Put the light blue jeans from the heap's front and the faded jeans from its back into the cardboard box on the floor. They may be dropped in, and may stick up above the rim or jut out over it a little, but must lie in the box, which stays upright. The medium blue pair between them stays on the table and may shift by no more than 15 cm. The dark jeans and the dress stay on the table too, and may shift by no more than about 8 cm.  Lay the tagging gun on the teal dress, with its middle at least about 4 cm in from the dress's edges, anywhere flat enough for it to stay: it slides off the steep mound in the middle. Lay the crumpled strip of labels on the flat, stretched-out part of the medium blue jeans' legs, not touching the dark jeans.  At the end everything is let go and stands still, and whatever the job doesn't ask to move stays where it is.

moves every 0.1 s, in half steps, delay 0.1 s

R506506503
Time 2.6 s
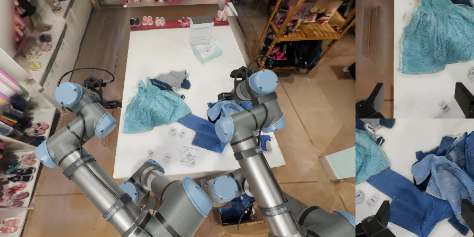C560 R566666379497589546600500507087 L420669367499589545600498506087

R524522516496504496500
R550546531489506493500
R581570543485510490500
R612594548481512490500
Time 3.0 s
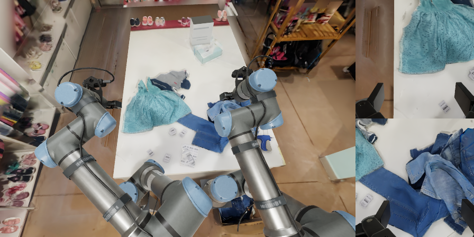C560 R574673383501591541600497504087 L420669367499589545600498506087

R641616541477514490500
R668636528473516493500
R689650503471516495500
R699662478470518501500
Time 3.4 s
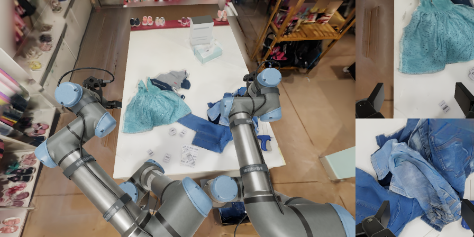C560 R603696389509596525600491495087 L420669367499589545600498506087

R700666448470516505500
R689666423473516509500
R671656405477514511500
R644642398483514512500
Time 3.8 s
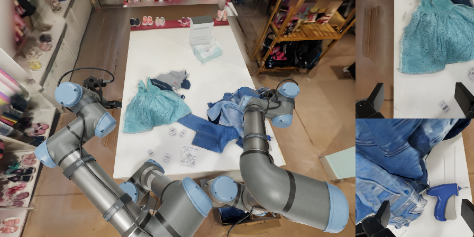C560 R638726377507600507599494486087 L420669367499589545600498506087

R614620401487512511500
R579592417491508511500
R546556447493506507500
R519524476
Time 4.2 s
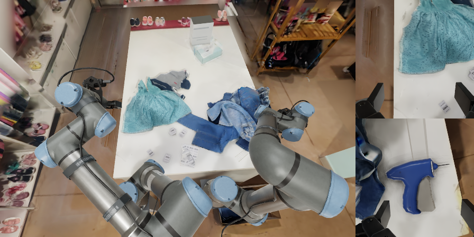C560 R655745361500600500598500481087 L420669367499589545600498506087

R504506496
hold
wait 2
R496512500502498500500
R492522501
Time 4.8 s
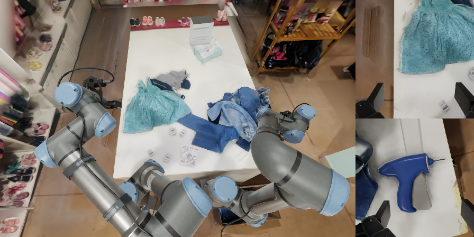C560 R655746361500600500598500480087 L420669367499589545600498506087

R488530503500496500500
R489530505
R490526503
R492526503500498500500
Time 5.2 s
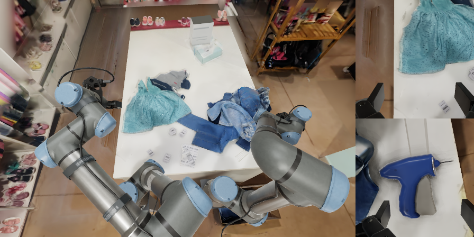C560 R653751361500600500598500482087 L420669367499589545600498506087

R490526503
R490530503500496502500
R488530503
R490526503
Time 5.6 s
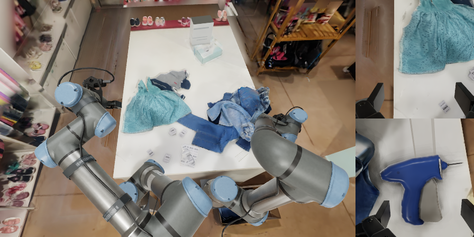C560 R651756362499600500599500484087 L420669367499589545600498506087

R494526503
R498528500
R500532500
R500532500
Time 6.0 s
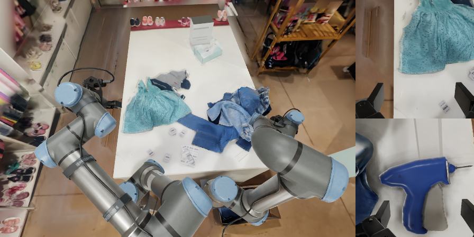C560 R651761362499600500599500484087 L420669367499589545600498506087

R500532500
R500526500
R500514500502498500460
R500504500502498500460
